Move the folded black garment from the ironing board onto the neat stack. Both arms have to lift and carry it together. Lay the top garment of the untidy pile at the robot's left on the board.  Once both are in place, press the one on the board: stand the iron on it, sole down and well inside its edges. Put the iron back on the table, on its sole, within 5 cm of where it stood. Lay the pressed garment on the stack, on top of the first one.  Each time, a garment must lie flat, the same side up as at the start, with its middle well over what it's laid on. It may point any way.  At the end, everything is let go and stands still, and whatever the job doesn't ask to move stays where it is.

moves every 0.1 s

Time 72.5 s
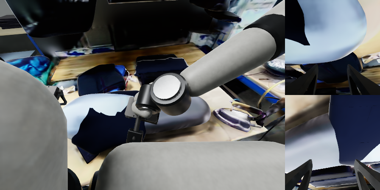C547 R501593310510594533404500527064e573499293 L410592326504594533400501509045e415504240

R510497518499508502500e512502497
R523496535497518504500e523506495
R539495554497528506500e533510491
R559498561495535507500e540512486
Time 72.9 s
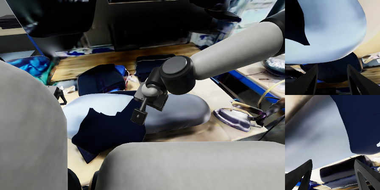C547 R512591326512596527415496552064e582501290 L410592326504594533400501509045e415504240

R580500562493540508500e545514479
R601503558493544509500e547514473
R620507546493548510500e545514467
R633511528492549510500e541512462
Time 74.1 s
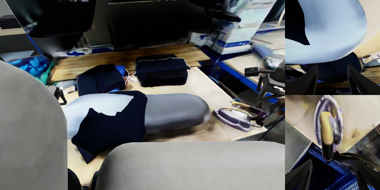C547 R633593335502600500552499585064e612507254 L410592326504594533400501509045e415504240

R499503498
R498502500
R497502500
R497502500
R497502500
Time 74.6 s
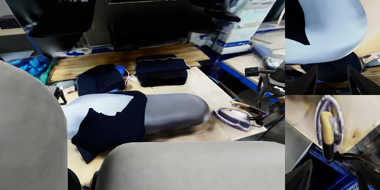C547 R633593335501600500552500585064e612507254 L410592326504594533400501509045e415504240

R497502500
R498501500
hold
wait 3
R499506499
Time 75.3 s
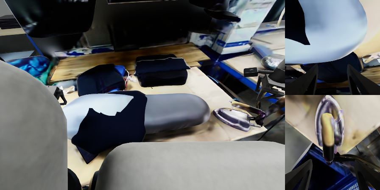C547 R632593335500600500552500586064e612508255 L410592326504594533400501509045e415504240

R498512498
R496525496500498500500
R495534495
R494539495500498500500
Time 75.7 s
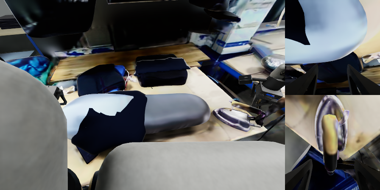C547 R632602334500600500551500586064e613510256 L410592326504594533400501509045e415504240

R494537497
R496529499500499500495
R499524499500499500495
R502515500
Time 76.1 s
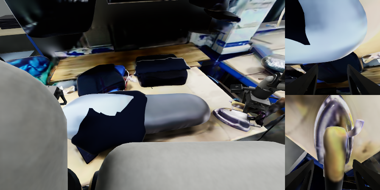C547 R629614333500600499549501587059e614514260 L410592326504594533400501509045e415504240

R501510500
R501504501501500500460
R501501501501500500460
R501499501501501500460
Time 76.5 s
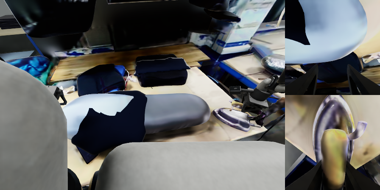C547 R629617333500600500548500588029e614516261 L410592326504594533400501509045e415504240

R501499500500501500472
R501499500500501500472
R501499500500500500472
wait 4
R500496500
R501492500
R500482500
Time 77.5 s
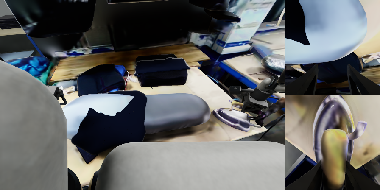C547 R629617333500600499548501588029e614515261 L410592326504594533400501509045e415504240

R500472500
R502455502
R507440510504501498490
R511429517507501496490
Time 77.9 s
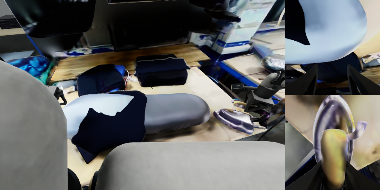C547 R625610328495600492547509588029e613512257 L410592326504594533400501509045e415504240

R513427517507501496490
R509430514506501497490
R504433512506500497490
R491445511506498497490
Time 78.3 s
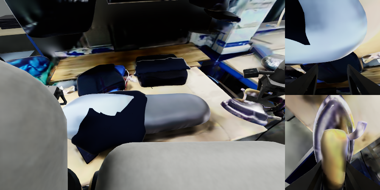C547 R627591330497600494549507587029e612506251 L410592326504594533400501509045e415504240

R479454511506497497490
R464468511506496497490
R455477509505495498490
R451482509505495498490
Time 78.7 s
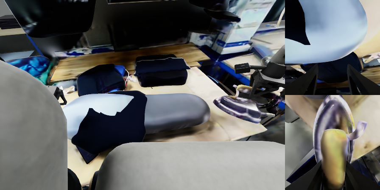C547 R611584328497600493545507589029e611503248 L410592326504594533400501509045e415504240

R451481512506494498490
R450479515507494497490
R450479514507494497490
R450482513506494498490
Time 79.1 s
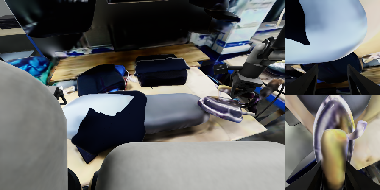C547 R593584329498600494540507591029e610503252 L410592326504594533400501509045e415504240

R449483512506494498490
R449483513506493498490
R447482514507493498490
R447481515508493498490
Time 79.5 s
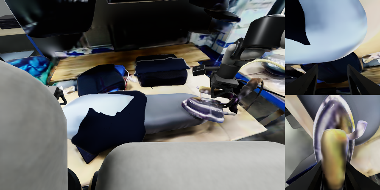C547 R570584328498600493533507594029e607504263 L410592326504594533400501509045e415504240

R446483513507493499490
R445485512506493499490
R445487511506493499490
R444488509506493500490
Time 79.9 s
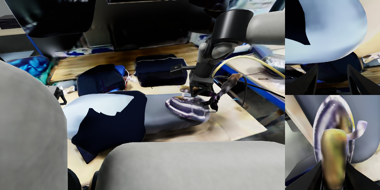C547 R552583329500600494528506596029e603506275 L410592326504594533400501509045e415504240

R443488509505493500490
R442488509505493500490e467499537
R441489508505493500490e463498534
R443486509506493500490
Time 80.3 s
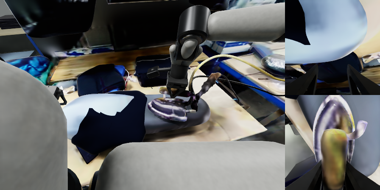C547 R528583328500600493520507598029e590510292 L410592326504594533400501509045e415504240

R442485510507493500490
R439487508506493502490
R440490505504493501490e453497521
R440490504503493501490e450489514
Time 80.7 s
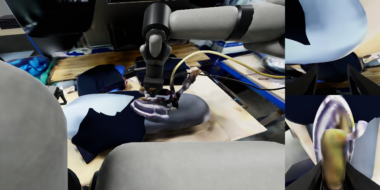C547 R510583329501600495515505599029e576514303 L410592326504594533400501509045e415504240

R440487505505493501490
R438485506507492502490
R438486503505493502490e446482499
R438487502504493502490e444476492
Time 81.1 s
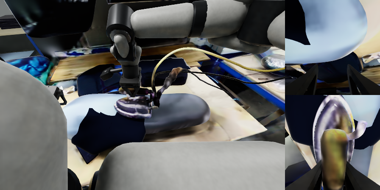C547 R489583330502600496508504600029e556512306 L410592326504594533400501509045e415504240

R437486502504493502490
R442488502505493502490
R463490499503494502490e470491491 Le500499499
R485491500503497501490e490495496 Le500499499
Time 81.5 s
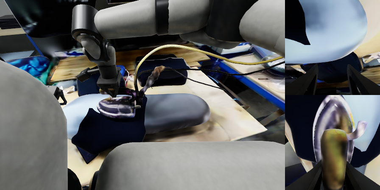C547 R470583329501600496500504600029e537508303 L410592326504594533400501509045e415504240

R496490503e501500501 Le500499499
R480492506504498501490
R473497505503497503490
R473502500502496503490
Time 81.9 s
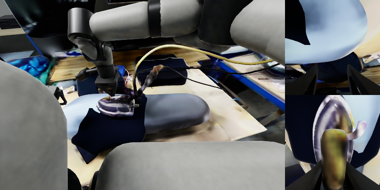C547 R468584332502600498502502600029e534509303 L410592326504594533400501509045e415504240

R483506496501497502490
R489507499502498502490
R493502504503499502490e496496497
R495501505503499502490e495491494
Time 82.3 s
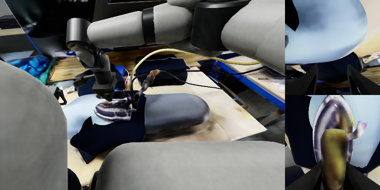C547 R465588329501600496500504600029e532512303 L410592326504594533400501509045e415504240

R495499506504498501490
R495499505504498501490
R494498505503498501490
R495498505503498502490
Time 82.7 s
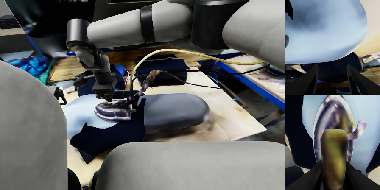C547 R465589329501600496500504600029e531510302 L410592326504594533400501509045e415504240

R495498505503498502490
R495498506503498502490
R495498506504498501490
R495498506504498501490
R495497505504498502490
R495498505503498502490
R496497507504499501490
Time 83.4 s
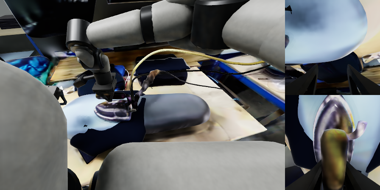C547 R464589329501600497500503600029e531510302 L410592326504594533400501509045e415504240

R496497507503498501490
R496497506503498501490
R495498505503498502530
R495498505503498502530
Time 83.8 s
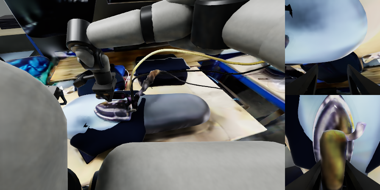C547 R464589329500600498499502600042e531510302 L410592326504594533400501509045e415504240

R496498505503499501526
R500498500501500500507
hold
hold
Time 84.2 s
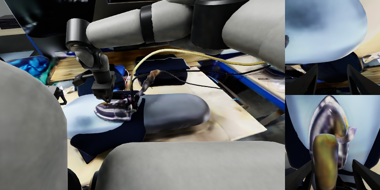C547 R463588331500600500498500600057e531510302 L410592326504594533400501509045e415504240

hold
hold
hold
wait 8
R500500500499500500460
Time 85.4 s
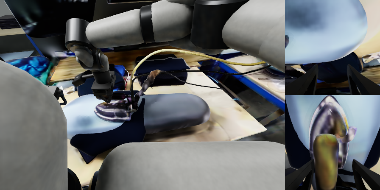C547 R463588331500600501498499600057e531510302 L410592326504594533400501509045e415504240

R500500500499500500460
R500500501500500500460
R501499504502500500471
R501499505502500500471
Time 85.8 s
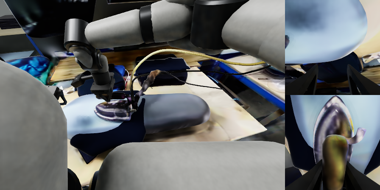C547 R463588328500600498497502600030e531511302 L410592326504594533400501509045e415504240

R501499505502500500471
R501499504
R500499504
R500499504
R501499504
R500499504
R500499504
R501499504
R500499504
R500498504e500502501 Le500499499
R500494504
R500495504e500499500 Le500499499
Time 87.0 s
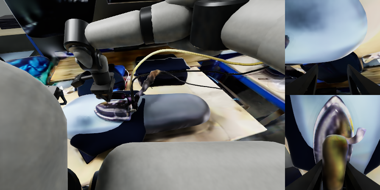C547 R463588328500600499497501600030e531511303 L410592326504594533400501509045e415504240

R501492504
R501492503e502499501 Le500499499
R503484503
R501484503e504496500 Le500499499
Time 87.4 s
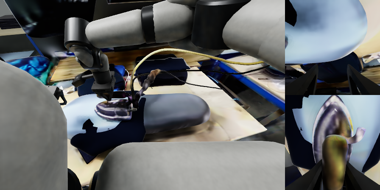C547 R464588329501600499497501600030e532511303 L410592326504594533400501509045e415504240

R501477503
R512477499500502501490
R525477498499503502490
R541484501500505501490
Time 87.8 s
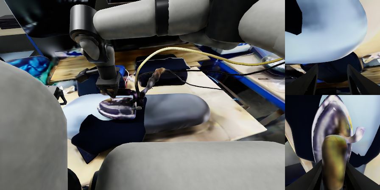C547 R472582328501600498499502600030e540508303 L410592326504594533400501509045e415504240

R551489507502506501490e546480495
R554490509502507501490e547475488
R553488506502506501490
R550486506503505502490
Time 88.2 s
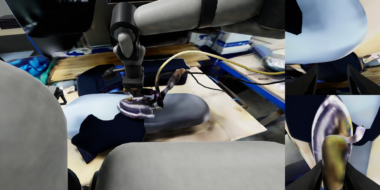C547 R494582330502600498507502600030e558503301 L410592326504594533400501509045e415504240

R549488505502505503490e541476475
R551489505502506502490e538474470
R552485505502506501490
R549484506503505501490
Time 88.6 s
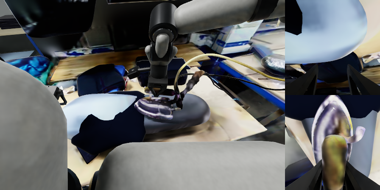C547 R516583330501600498514501599030e574497291 L410592326504594533400501509045e415504240

R550486505502505501490
R551487505502506501490
R551487506502506502490
R551486507503505502490
